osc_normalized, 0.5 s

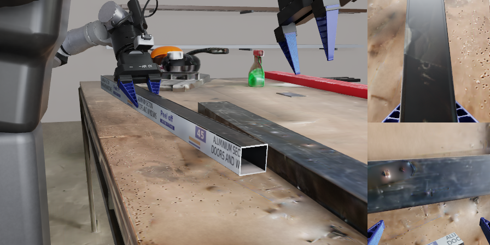R 492 -231 206, 15 -29 -94, 0 -96 30, 103. L 249 117 90, 14 -72 -68, -98 -19 1, 46. Camera 114 -859 249, 23 95 -21, 97 -23 0

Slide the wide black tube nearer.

[0.073, 0.109, -0.021, 0.082, -0.026, 0.001, -1.00, 0.163, 0.089, -0.004, -0.001, -0.002, 0.138, 0.98]
